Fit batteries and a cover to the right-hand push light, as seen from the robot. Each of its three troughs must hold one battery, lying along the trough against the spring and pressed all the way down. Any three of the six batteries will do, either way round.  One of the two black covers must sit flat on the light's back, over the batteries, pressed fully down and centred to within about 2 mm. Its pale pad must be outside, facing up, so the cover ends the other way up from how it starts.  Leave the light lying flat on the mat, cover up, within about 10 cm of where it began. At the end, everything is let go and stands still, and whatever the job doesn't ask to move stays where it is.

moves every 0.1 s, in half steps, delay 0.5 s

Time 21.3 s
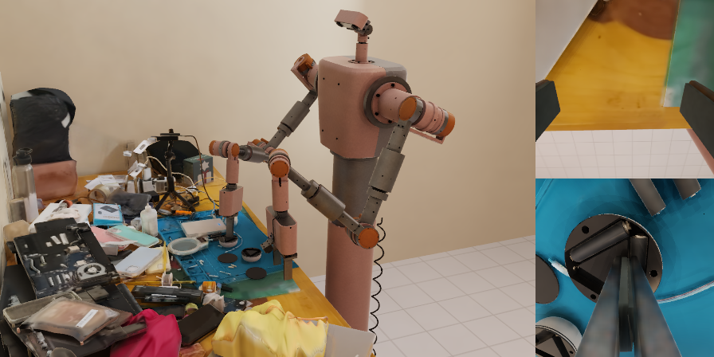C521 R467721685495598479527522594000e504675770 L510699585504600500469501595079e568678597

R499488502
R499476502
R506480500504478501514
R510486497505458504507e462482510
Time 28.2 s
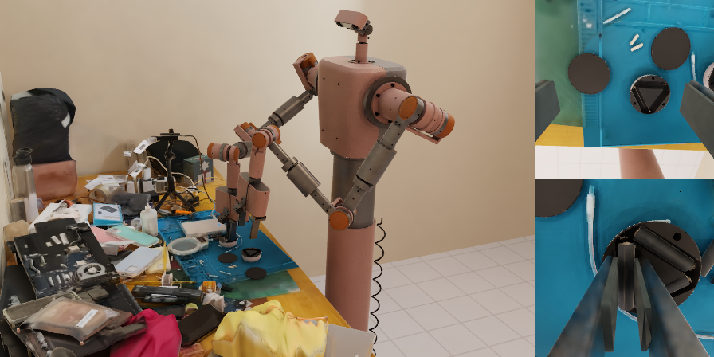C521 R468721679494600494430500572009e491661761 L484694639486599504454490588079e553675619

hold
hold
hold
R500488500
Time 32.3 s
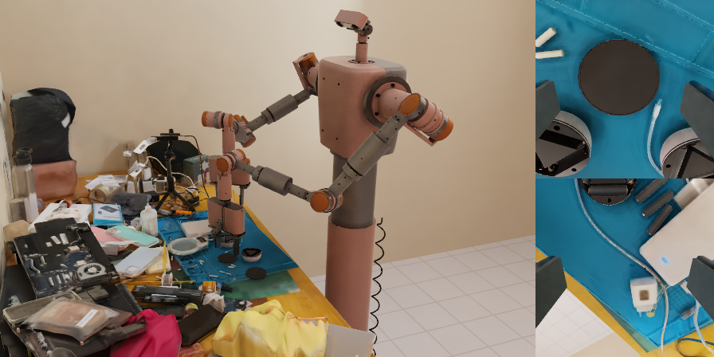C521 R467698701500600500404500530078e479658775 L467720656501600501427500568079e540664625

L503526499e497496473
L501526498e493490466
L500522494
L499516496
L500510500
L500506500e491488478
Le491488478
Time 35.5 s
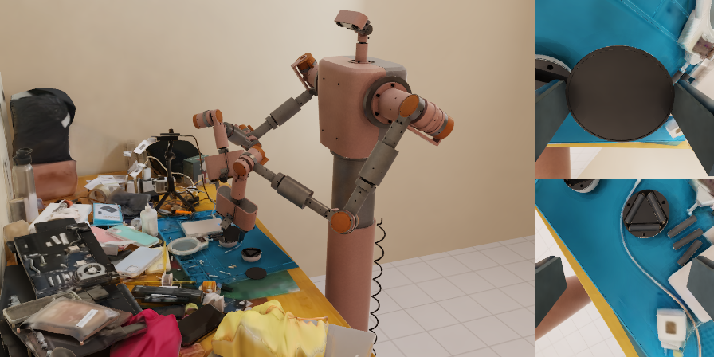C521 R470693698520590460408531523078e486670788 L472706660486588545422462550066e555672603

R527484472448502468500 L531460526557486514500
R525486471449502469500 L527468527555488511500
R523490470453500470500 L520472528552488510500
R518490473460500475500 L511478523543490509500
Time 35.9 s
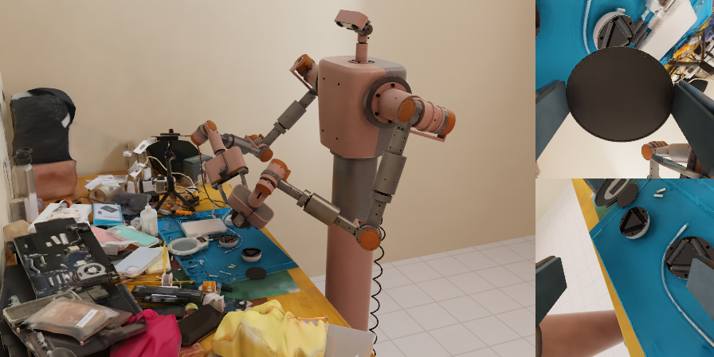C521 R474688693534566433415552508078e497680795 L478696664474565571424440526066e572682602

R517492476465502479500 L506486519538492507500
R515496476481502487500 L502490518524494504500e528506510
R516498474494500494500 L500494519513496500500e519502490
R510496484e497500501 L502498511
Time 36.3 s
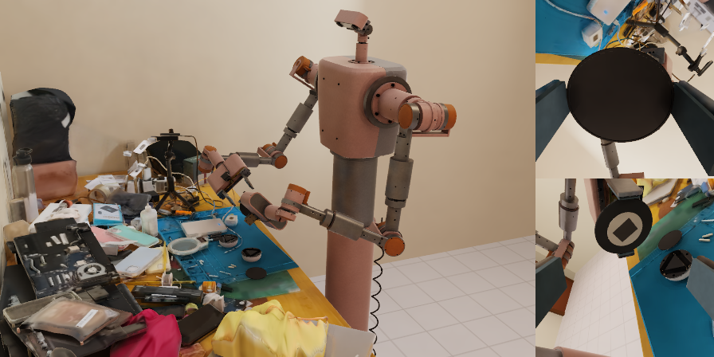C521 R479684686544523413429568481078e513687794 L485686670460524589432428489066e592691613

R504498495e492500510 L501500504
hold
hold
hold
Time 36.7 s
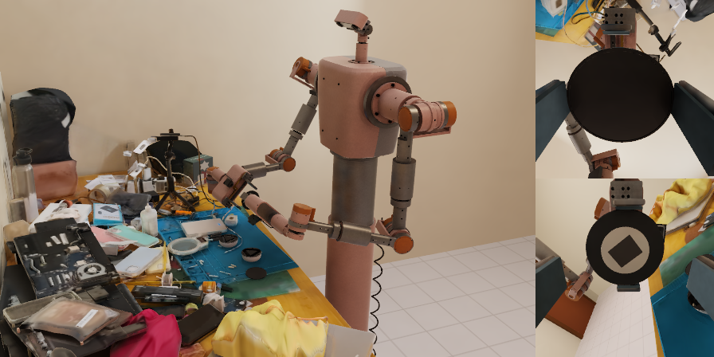C521 R483683681545500411437571468078e520689789 L485683674454501589436430468066e599694621

hold
R504500489502500501500
R510500478504498501500
R512498479
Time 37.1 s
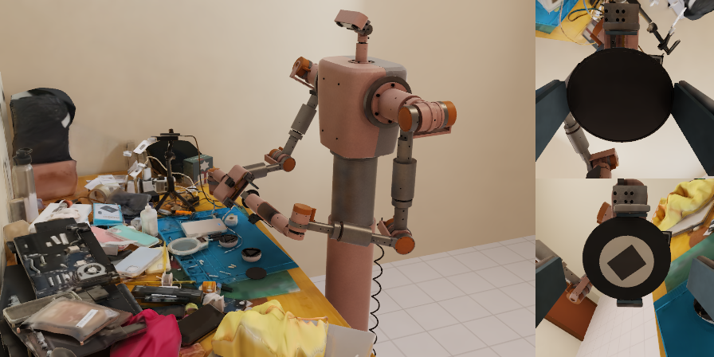C521 R484682680545498411437571467078e520689789 L485683676454500589436430467066e600694620

R511498483
R506500489
R501500496e493500508
Re492500510
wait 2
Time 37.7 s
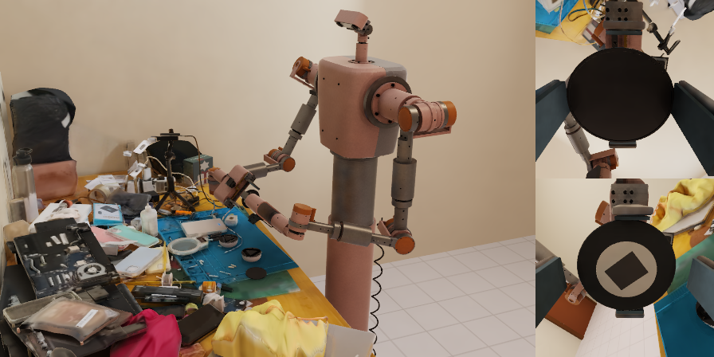C521 R485682676546500411437571468078e519688788 L485683676454500589436430467066e600694620

hold
hold
R500500500500500500495
R500500500500500500495
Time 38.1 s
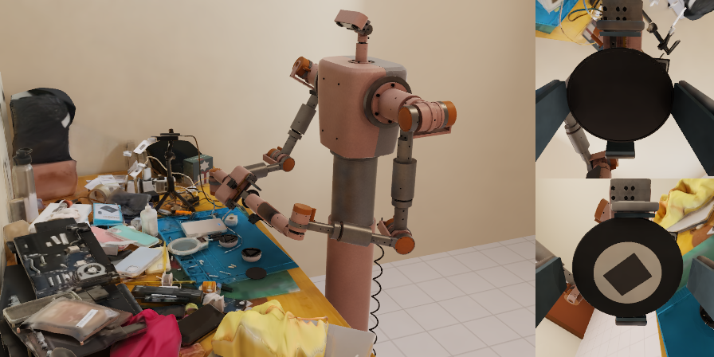C521 R486682675546500411437571467078e519688788 L485683676454500589436430467066e600694620

R500500500500500500492
R500500500500500500492
R500500500498500499492
R500500500500500500492
R500500500500500500492
R500502500500500500495
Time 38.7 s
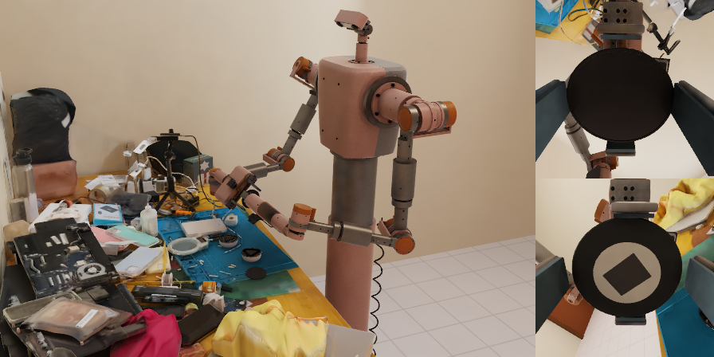C521 R486682675546500411437571468074e519688788 L485683676454500589436430467066e600694620

R500500500500500500495
R500500500500500500506 L500500500500500500514
L500500500500500500511
hold
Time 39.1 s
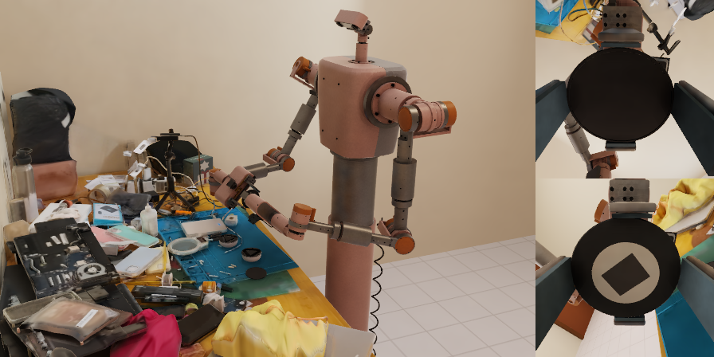C521 R486682675546500411437571467065e519688788 L485683676454500589436430467066e600694620

hold
hold
hold
L511500483
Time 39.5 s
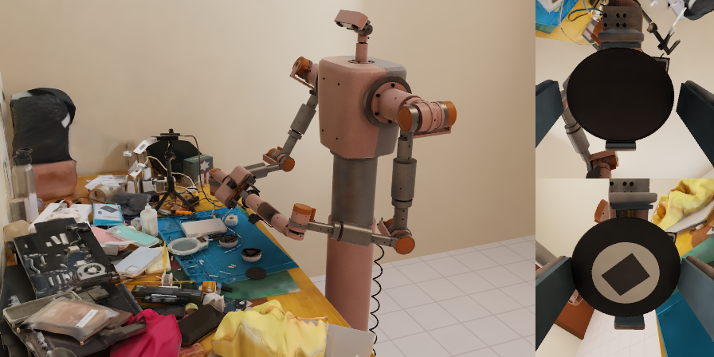C521 R486682675546500411437571467065e519688788 L485683676454500589436430467076e600694620

L519500464
R496502505511500506500 L511504451480502497500
R490504509523500513500 L505510444458506493500
R481510512537500522500e444488533 L488514445447508494500e450470401
R476516515546500527500e425478532 L475520446445510493500
R472522513551498531500 L461524454443510492500
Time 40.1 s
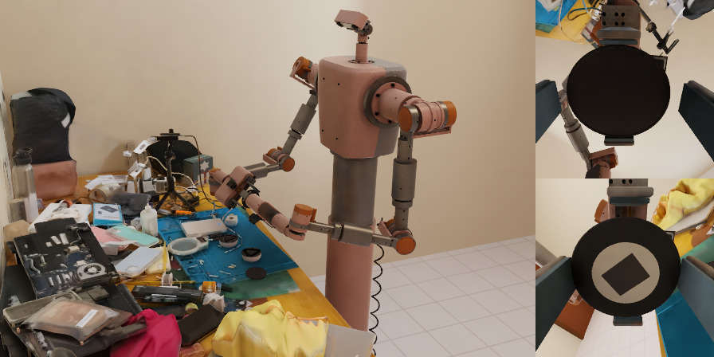C521 R486682675546500411437571467065e518688789 L486682674454500589436430467077e600694618

R470528513552498532500 L452526462443508492500
R467530509551498531500 L442524471445508493500
R469534508551498531500 L441526481446510491500
R470536506551498529500 L445522493450510493500
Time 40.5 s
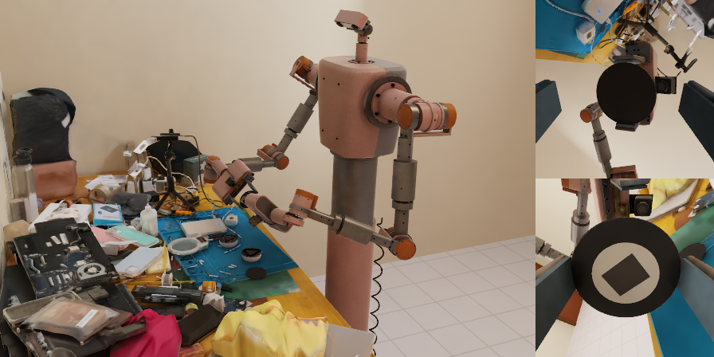C521 R484684677545522413431571483065e511686792 L486685662459528587431428490077e594689604

R471538504551498529500 L451514501456508493500
R471540503553498530500 L466510507472506496500
R473540503553498530500 L474506508485504499500e464484523
R478536501549498528500 L487504506e483496517
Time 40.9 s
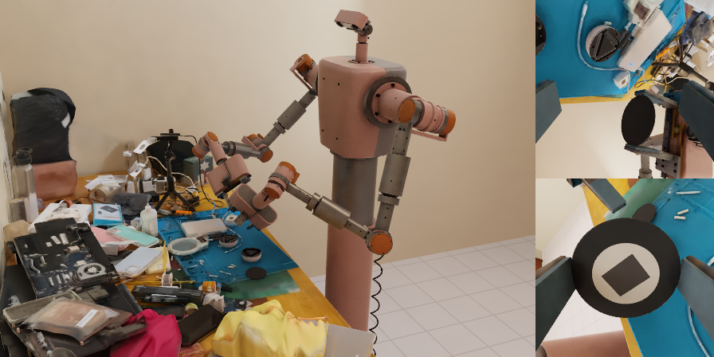C521 R477691680536562431418557507065e495677791 L476691655467563570427436523077e575679592

R481536500548498526500 L497500503
R487530500543498522500
R491522501536500519500e522464427
R496522501519500511500e524488456
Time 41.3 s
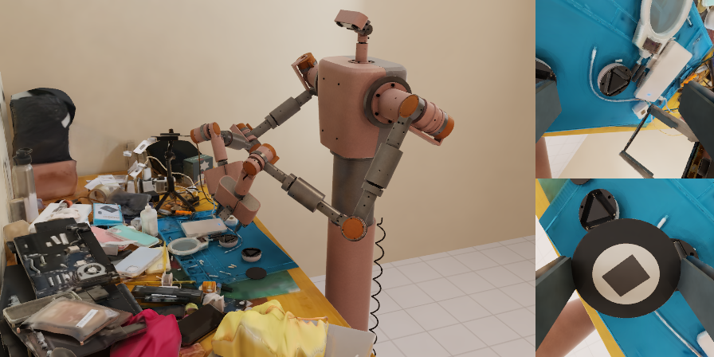C521 R471700681521590461408532524065e484665780 L467695655473581552426448543077e558670593

R499524497507500505500
R501514498
R500504500
hold
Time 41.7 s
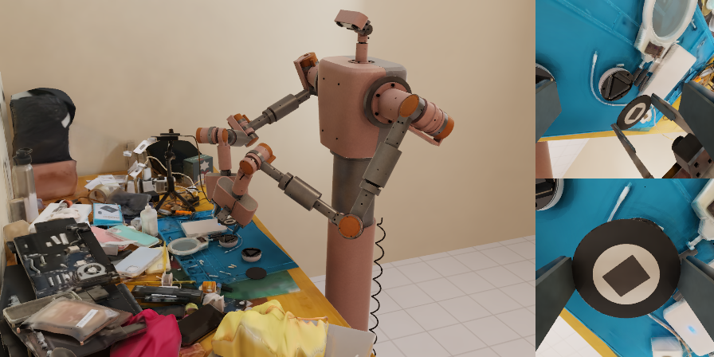C521 R467707682504600493405506530065e483654765 L466695655474582551426449544077e556670595

hold
R499522497
R498546495
R499546497
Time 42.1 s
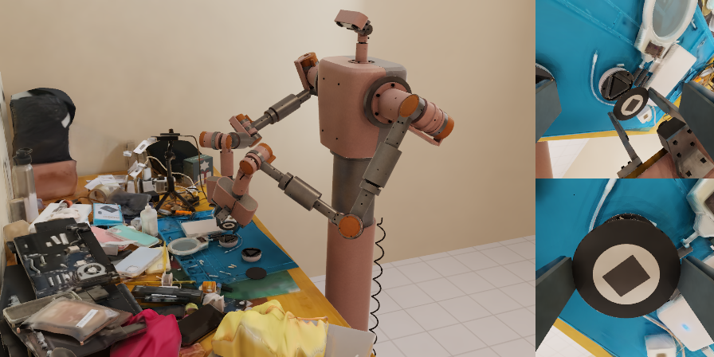C521 R467710682500600500405500530065e485653760 L466695655474582551426449544077e556670595

R500536500
R500518500
R500506500
hold
hold
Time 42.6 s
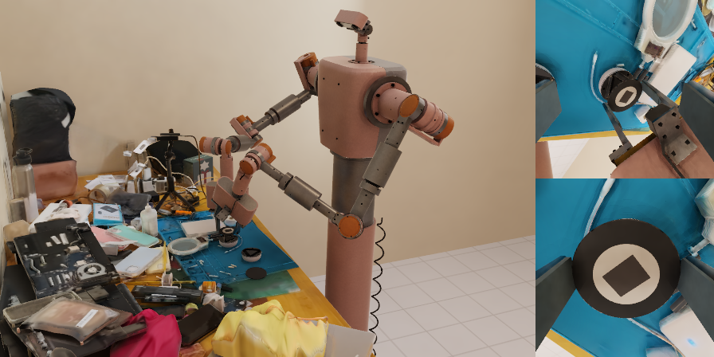C521 R466716681500600499405500530065e487655760 L466695655474582551426449544077e556670595

hold
R499502504499498502500
R498504506
R499504504
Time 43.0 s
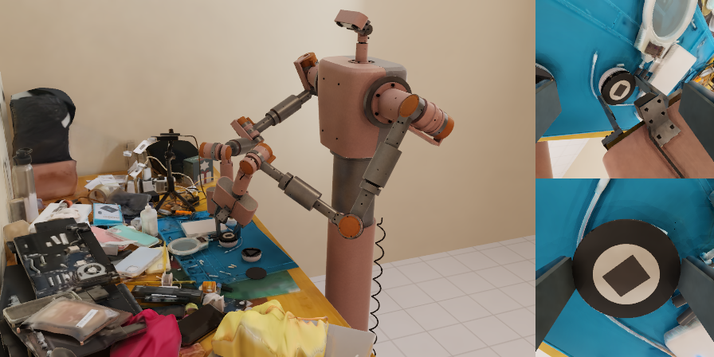C521 R466719681500600500405500530065e488656760 L466695655474582551426449544077e556670595

hold
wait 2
R497510501
R497520501
R497514501
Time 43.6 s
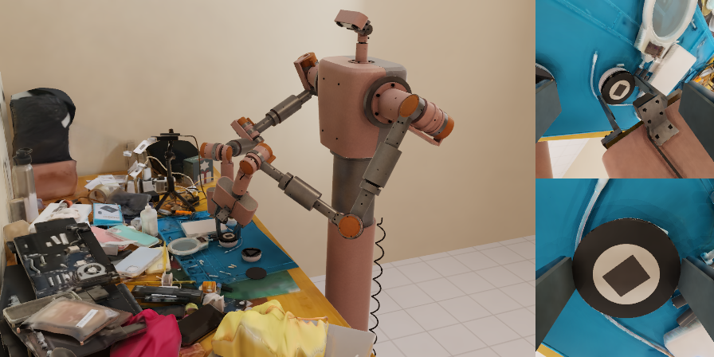C521 R466720681499600499404500530065e488656761 L466695655474582551426449544077e556670595

hold
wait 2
R500502500498500499514
R500502500500500500510
hold
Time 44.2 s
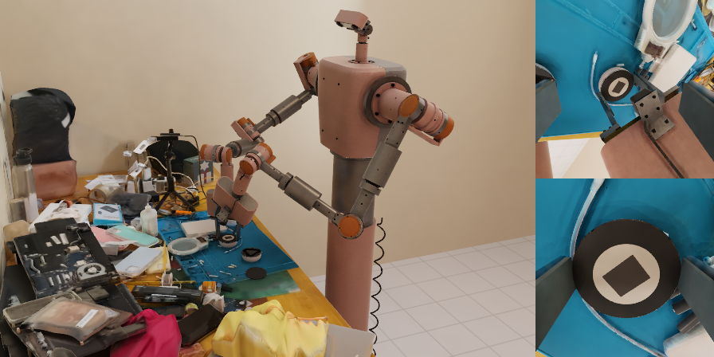C521 R466721681499600499404499529065e488657761 L466695655474582551426449544077e556670595

hold
hold
hold
R500484500
R500470500
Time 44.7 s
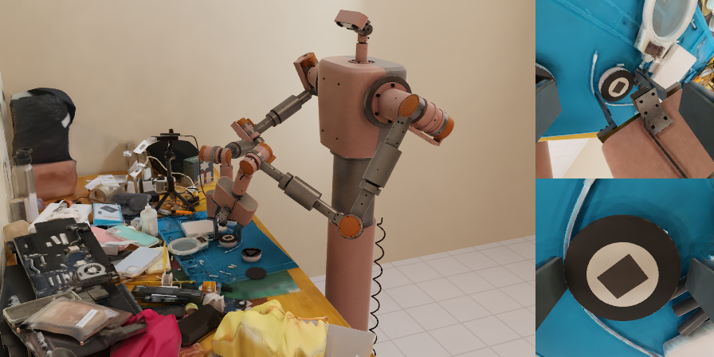C521 R466723682499600499404500530076e488657761 L466695655474582551426449544077e556670595

R502450505
R504434512
R506432524
R507438534
R507454532e497514520
R506468530e505518517
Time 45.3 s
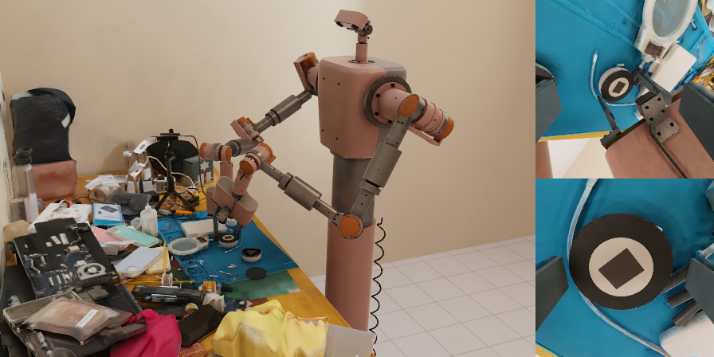C521 R465720682499600500404499529076e487656761 L466695655474582551426449544077e556670595

R505484515
R503498503
hold
hold
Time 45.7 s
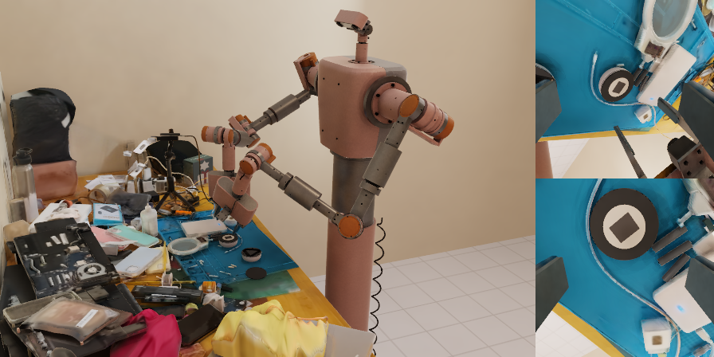C521 R467705687499600500404499529076e484655764 L466695655474582551426449544077e556670595

hold
hold
hold
hold
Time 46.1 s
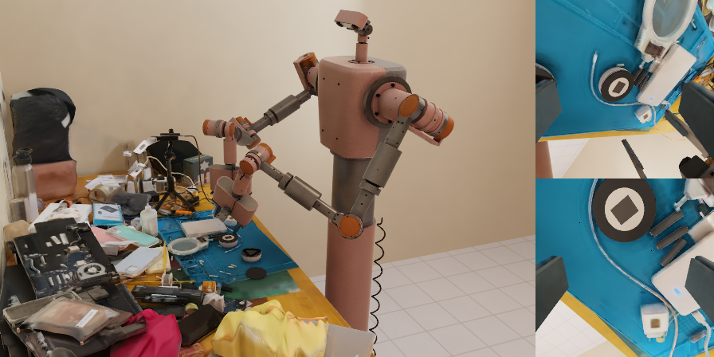C521 R469702691499600500404499529076e484657766 L466695655474582551426449544077e556670595

hold
hold
hold
hold
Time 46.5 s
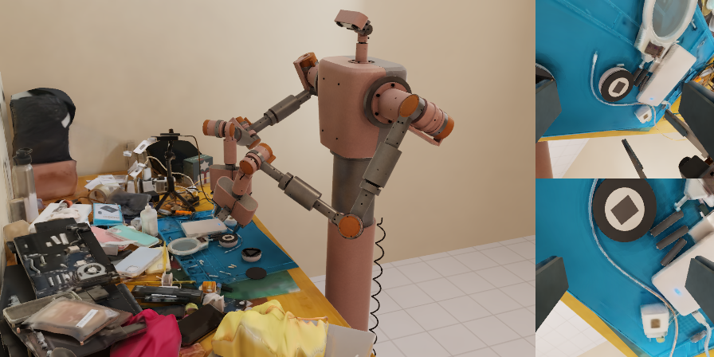C521 R469702691499600500404499529076e484657766 L466695655474582551426449544077e556670595

hold
hold
hold
hold
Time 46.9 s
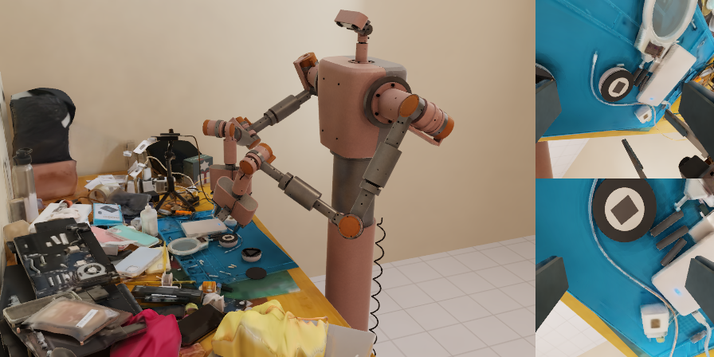C521 R469702691499600500404499529076e484657766 L466695655474582551426449544077e556670595

done
